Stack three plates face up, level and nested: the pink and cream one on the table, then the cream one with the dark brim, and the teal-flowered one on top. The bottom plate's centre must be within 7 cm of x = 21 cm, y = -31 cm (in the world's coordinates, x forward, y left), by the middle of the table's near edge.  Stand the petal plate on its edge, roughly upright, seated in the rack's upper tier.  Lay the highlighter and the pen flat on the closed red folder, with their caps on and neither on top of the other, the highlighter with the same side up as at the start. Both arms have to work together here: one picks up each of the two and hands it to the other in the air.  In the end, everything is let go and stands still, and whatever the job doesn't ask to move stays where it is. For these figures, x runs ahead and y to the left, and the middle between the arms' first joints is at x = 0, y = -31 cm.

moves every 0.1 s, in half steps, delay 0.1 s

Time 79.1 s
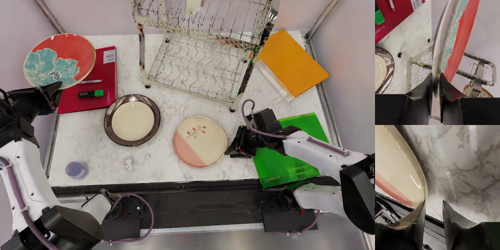C570 R544697288447584510580554473025 L406638326495546589495411546007

R471430518545458481500
R453442521559446477500
R443456523568440474505
R440460533574438472505
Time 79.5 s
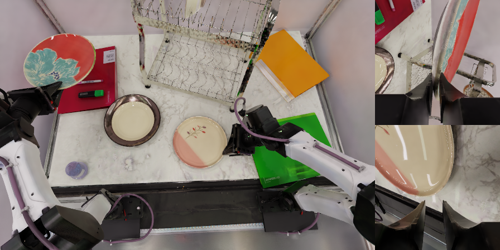C570 R537690287450585514587549508026 L406638326495546589495411546007

R431458544580438475505
R425460554581438477500
R419464555583438479500
R415464557583440479500
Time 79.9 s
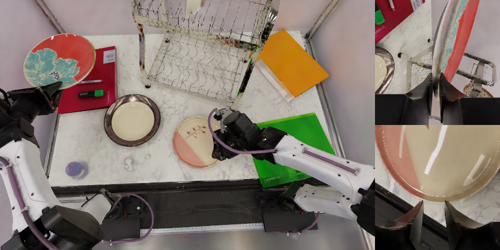C570 R526688287452585523579530553030 L406638326495546589495411546007

R407458557585440481500
R399454556587440483500
R397454556589440481505
R399454554589442479505
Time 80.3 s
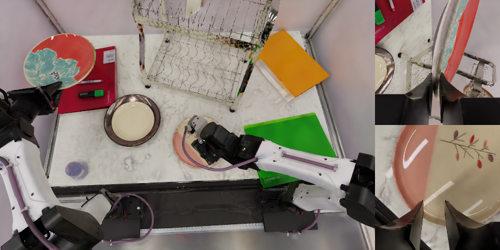C570 R514689288451581533555499584032 L406638326495546589495411546007

R399454552589444477505
R397452550589446477500
R393450548591448477500
R391450544591448477500
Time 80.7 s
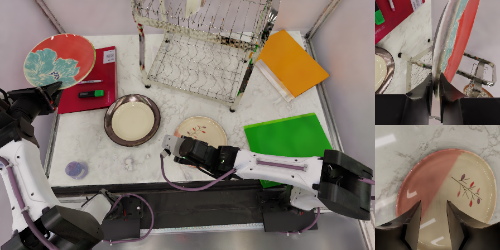C570 R501691290450575543520461590036 L406638326495546589495411546007

R389452542591448477500
R388452540589450477500
R388454538587454477505
R388456534585456477505
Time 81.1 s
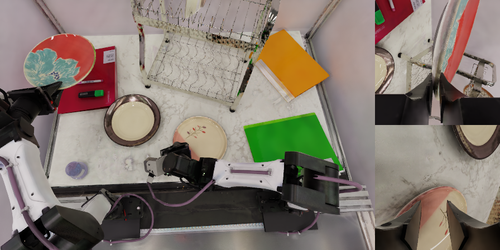C570 R488694291446566552483431570038 L406638326495546589495411546007

R402458530575464482500
R416460527565472488500
R442450527544486499500
R457442524530496508500
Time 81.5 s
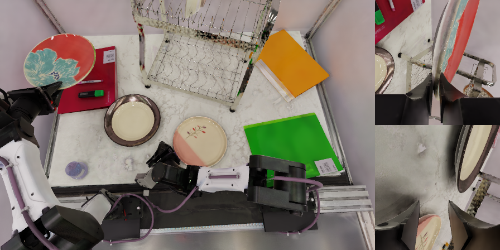C570 R478697293443559557459419543041 L406638326495546589495411546007

R469438520519502513500
R473442518513506515500
R477448517509508515500
R477450515507508514500
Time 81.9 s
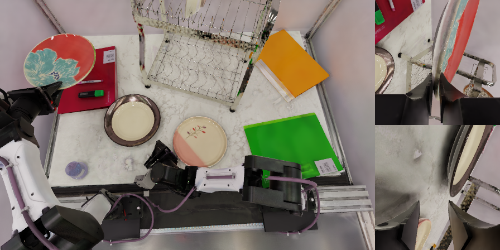C570 R476695294442556559458417537041 L406638326495546589495411546007

R481456513507508514500
R491472510503506510500
R498486504502504506500
R500494500
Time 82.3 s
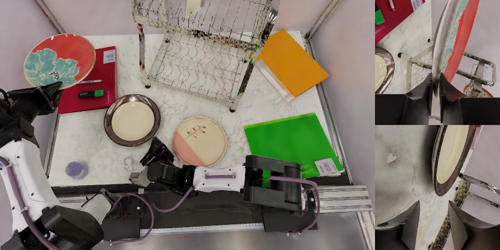C570 R474690295441551562464414536041 L406638326495546589495411546007

R500494500
R498496498
R498496498
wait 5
R489508509
R481518521
R470526532
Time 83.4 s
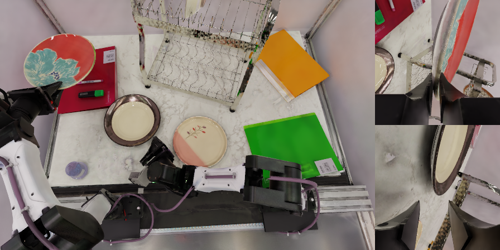C570 R473689296440550563465413536041 L406638326495546589495411546007

R468544540
R474562543498498492500
R480568543499498488500
R480562537499496488493
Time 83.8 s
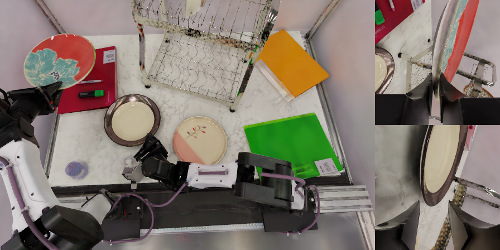C570 R467691300439548563469412537041 L406638326495546589495411546007

R476554535501496490493
R476554533501494490491
R478556535501496490500
R489554525499496490491
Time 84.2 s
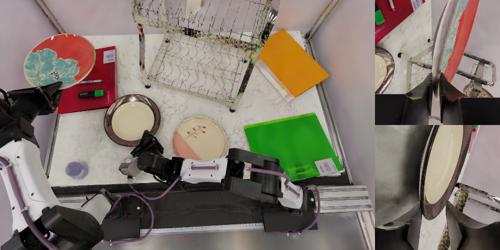C570 R462694304439548563469412536031 L406638326495546589495411546007

R497546518499496490493
R503538512499496490495
R503534510498496492500
R505532510500496492500
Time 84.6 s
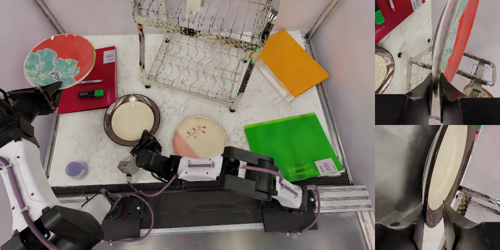C570 R462696305439548563468412536025 L406638326495546589495411546008

R505532510500496492500
R505532510500498492500
R506528506498498492500
R502516500498498496476
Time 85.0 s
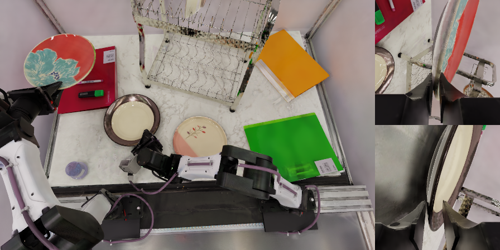C570 R462700307440550562465413536024 L406638326495546589495411546008

R500502498500498498476
R502502498500500498486
R504506498498502498495
R504506498498502498495
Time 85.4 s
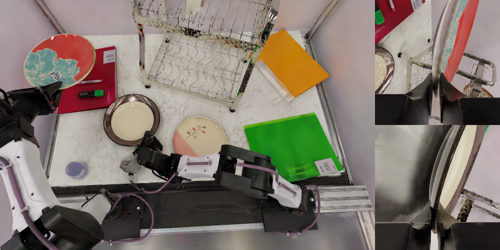C570 R462699307439550562465413535006 L406638326495546589495411546008

R506504500498502498495
R506504500
R506504500
R508476498
R510448497
R514410497
R518370497
R516332499
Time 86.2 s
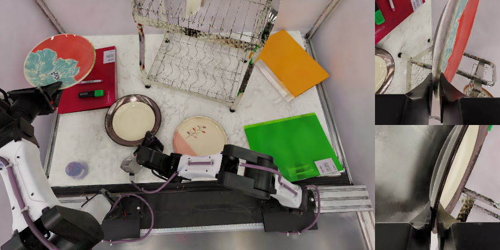C570 R464698306443556560459417538006 L406638326495546589495411546008

R508302500503502510495
R520296493507510520495
R535292488510518529495
R572324470514532533495
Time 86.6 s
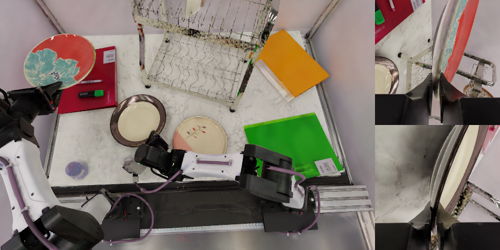C570 R471686304449564557451424542006 L406638326495546589495411546008

R603364452516544529495
R630410437519552525495
R644446436519556519495
R651462447523558521495
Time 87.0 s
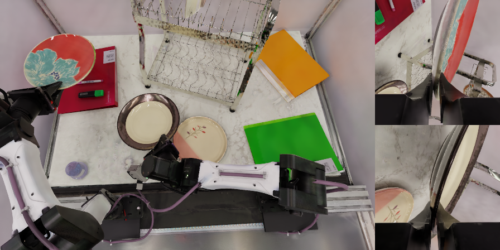C570 R486677292456562565460422548006 L406638326495546589495411546008

R655460455527560524495
R650460465528560528495
R642462470528556528495
R619468481527548526495
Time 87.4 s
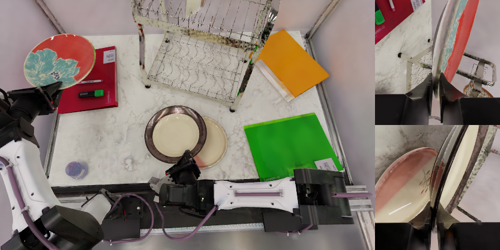C570 R506682282470561574471421553006 L406638326495546589495411546008

R603476490525540517495
R572466504527530516495
R547456513527522514495
R529448518529514512495
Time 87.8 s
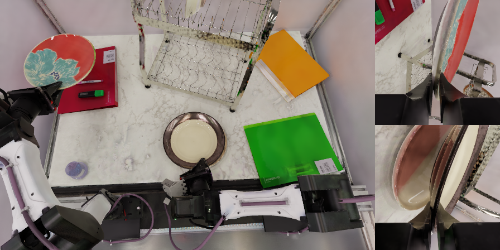C570 R516685278479561576481421558006 L406638326495546589495411546008

R521444519531510510495
R519444521532508508495
R519442521532506506495
R517446521530506504495
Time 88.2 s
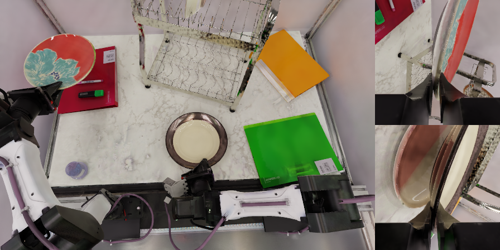C570 R517685278479560577484420558006 L406638326495546589495411546008

R515452521528506504495
R511462521526506501495
R509474517520504499495
R507482512516504499495
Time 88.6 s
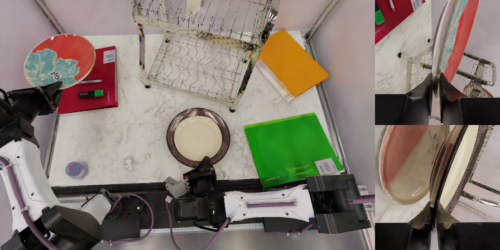C570 R518680280479554582486416552006 L406638326495546589495411546008

R503486510512502501495
R502490506508502500495
R500494504
R496498500
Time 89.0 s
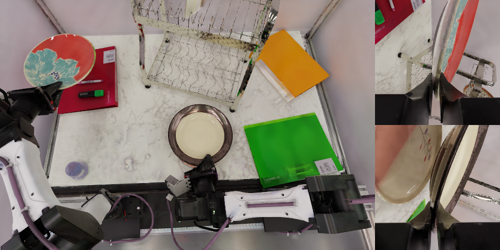C570 R519679281481549585487413548006 L406638326495546589495411546008

R496500500
R496500500
R496500500
R496500500
R496500498
R496500498
R496500500
R496500500
R496530498496500498495
R496558498494502498495
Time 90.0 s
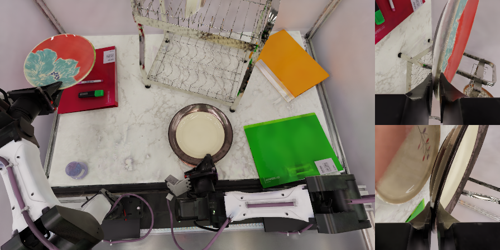C570 R519678281480549585487413547006 L406638326495546589495411546008

R496586500492504496495
R502608500490504491495
R508602500490504491495
R510584501490504495495
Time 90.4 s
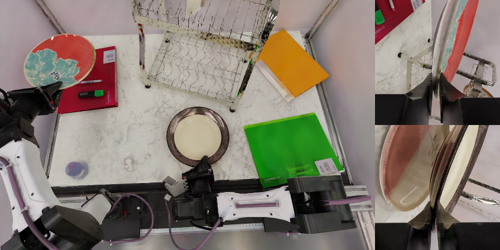C570 R518688281482550585484413547006 L406638326495546589495411546008

R506568498490504499495
R506562498490504501495
R510554499490504499495
R516546499490504497495
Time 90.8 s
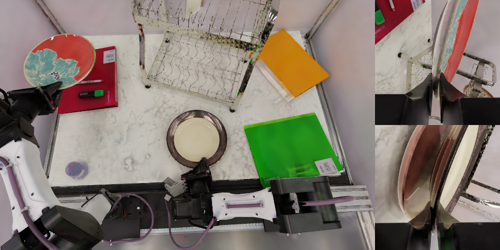C570 R517693281482549585486413547006 L406638326495546589495411546008

R516538499492504496514
R516536501492504496510
R518536501490504495509
R518540499488502493500
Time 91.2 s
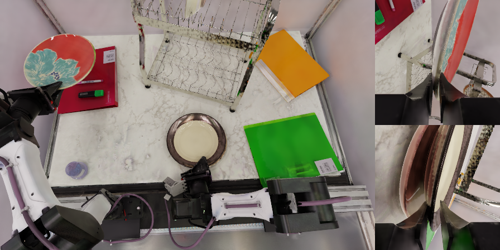C570 R516693281482548586487412547016 L406638326495546589495411546008

R516538497488500493500
R516534497488500493500
R508526496490500495500
R502516494492500498500
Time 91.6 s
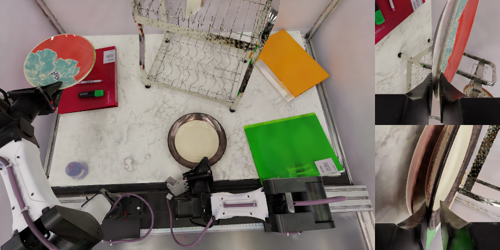C570 R519696281484550585485413548016 L406638326495546589495411546008

R498510494492498500500
R498510494494498500500
R498506496
R500502496
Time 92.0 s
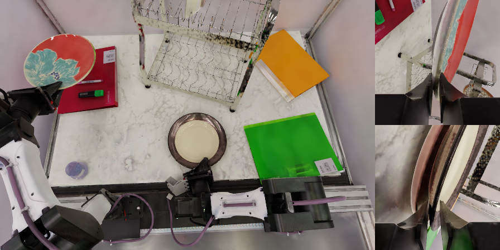C570 R519697281484552584485415550016 L406638326495546589495411546008

R500500498
hold
hold
hold
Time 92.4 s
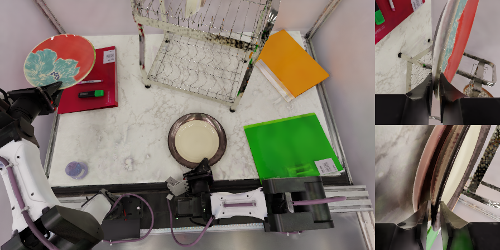C570 R519698280483553583485415551016 L406638326495546589495411546008

R502490492 L527512492500512500493
R505482482 L553522483500526500493
R510474471 L594542471498546502493
R509464456 L628548463500562504493
R505454444 L657550457502576504493
R504448436 L669552454504582502493
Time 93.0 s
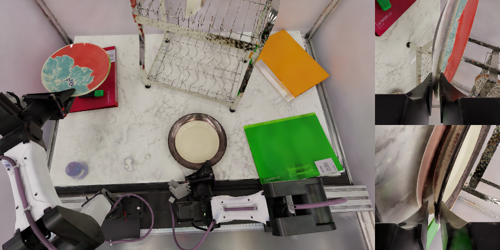C570 R521696276484552584483415550016 L418646324513548587506412548008

R510436432498504508510 L669558450502586498493
R516428433495506512509 L665564447500586496493
R535420448484516533514 L662568443500588496493
R552416465475526551507 L660574441498588494493
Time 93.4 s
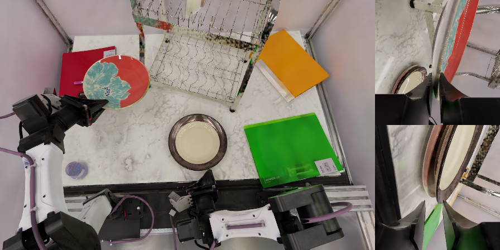C570 R522690266483553583487416552027 L442655319544548576527412540008

R562414494466536566512 L656580439494588492493
R569420512464540572507 L650578436495588490493
R568434534464544570511 L646570434497588490493
R559442547464546568506 L644566430499588488493
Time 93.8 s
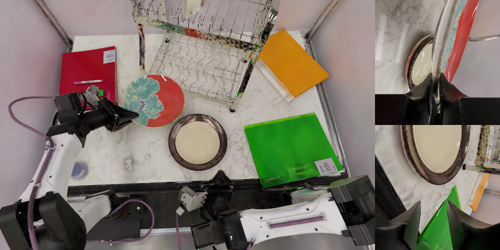C570 R530676266474559576528429565040 L464669313570551550543414529008

R551446559466548568511 L638560426497584488493
R545448561466546568507 L633556423495580488493
R536450562470544570511 L608538432493566488493
R528450564472542573507 L587520445493556488493
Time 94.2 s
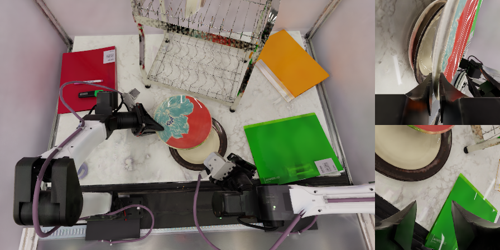C570 R540667278474562574567457560052 L484683305582554519553416512008

R520450563476540575511 L554492465495536486493
R514450563478540577507 L529476478495522484493
R509450561481536581511 L515470477493514482493
R504448562483534583507 L511472475489512483493
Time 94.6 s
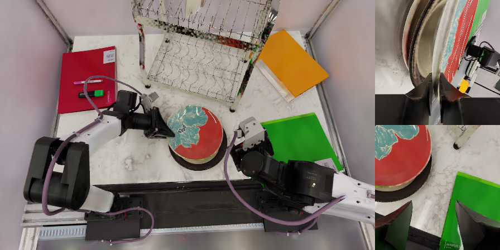C570 R547659290472560575591492540065 L490685303583554511555416503008

R502444562485532587511 L512472473487510483493
R498438564487532589507 L510472471485510483493
R495438560489528590510 L510474471483510485493
R493436556491524586506 L508480470483508487493
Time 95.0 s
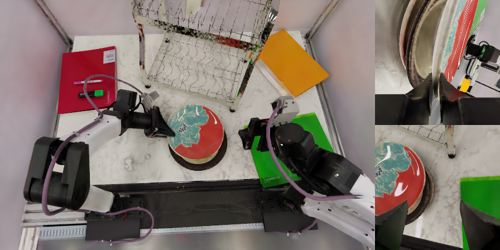C570 R554653301471554579594531514077 L491683303585552509552415500008

R489442543496516576507 L506486472483506489493
R486444535498510564500 L501494474484504493493
R479456519501502544500 L501500480488502497493
R473462508504496528500 L499502488492500500493
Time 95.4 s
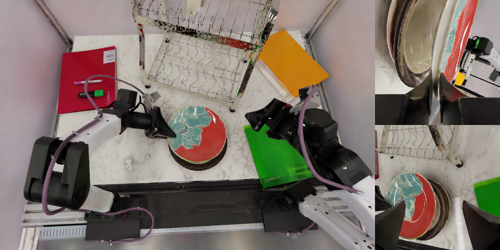C570 R557649308468549581582558498083 L492681301587548504548412504008

R474470504507492518500 L498504496
R480472505509492513500 L498504498
R484474507509494511500
R486476507510494507500
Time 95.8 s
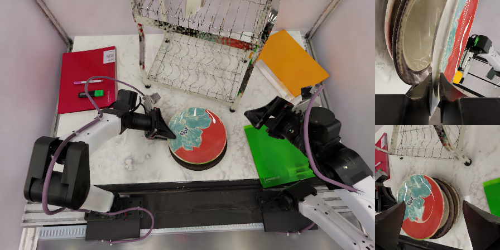C570 R555647308464547580579562499083 L492681300588548503548412505008

R490480505508496506500
R494486506506498502500
R498490504
R500494502
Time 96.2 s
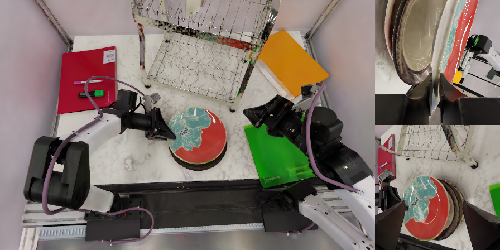C570 R554645308462544581577564502083 L492681300588548503548412505008

hold
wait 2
L503526490500500498493
L505550480500500496493
L505558480
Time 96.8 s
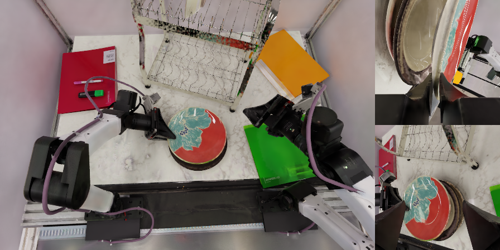C570 R554645309461544581577564502083 L491684299588548504548412505008

L505550488
L506532504506500496493
L507524510510502495493
L506516506508502496493
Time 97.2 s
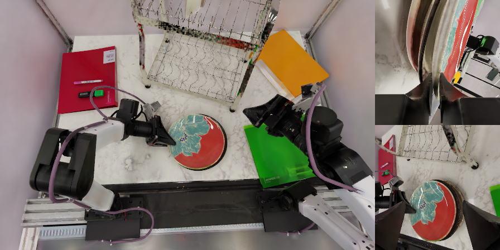C570 R554645309462544581577564502083 L491692297588548504548412507008

L506508500
L504504498502500500514
L504502496
L502502496499500512500
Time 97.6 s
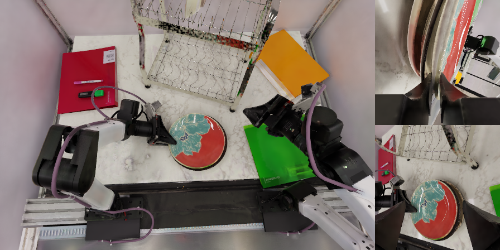C570 R554645309461544581577564502083 L492691298590543503543410504020

L498512498498498532492
L494512498497496548494
L494508504498496562500
L491506512502496568507
